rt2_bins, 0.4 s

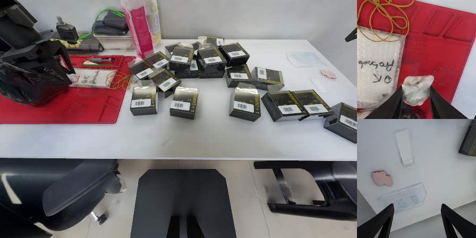R 570 -498 125, 17 26 -95, 13 95 29, 64. L 483 336 79, -3 -13 -99, -99 -15 5, 35. Base. Camera 220 24 299, 49 0 -87, 0 -100 0

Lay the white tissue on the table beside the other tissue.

0 124 167 149 168 125 134 86 130 102 161 92 123 131 175 128 128 128
